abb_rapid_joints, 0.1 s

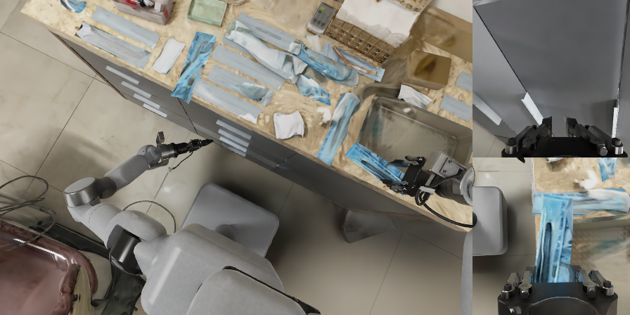R joints 107 51 -137 92 64 -10 -76, 441 -279 941, 10 22 -97, 100 -3 9, 46. L joints 68 -41 8 -66 -111 25 38, 385 264 378, 66 -66 -35, 25 -25 94, 18. Camera 202 57 1676, 13 5 -99, 45 -89 1
T_ROB_R: MoveAbsJ [106.8,51.5,-136.7,91.9,63.7,-10.1,-76.0], vmax, fine, tool0;
T_ROB_R: g_MoveTo 45.8;
T_ROB_L: MoveAbsJ [67.7,-41.1,7.8,-65.5,-111.5,24.5,38.2], vmax, fine, tool0;
T_ROB_L: g_MoveTo 18.2;

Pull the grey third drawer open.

T_ROB_R: MoveAbsJ [103.0,51.4,-136.8,85.9,63.0,-7.7,-76.3], vmax, fine, tool0;
T_ROB_R: g_MoveTo 39.1;
T_ROB_L: MoveAbsJ [69.5,-40.1,7.0,-68.2,-112.1,23.5,40.8], vmax, fine, tool0;
T_ROB_L: g_MoveTo 25.1;
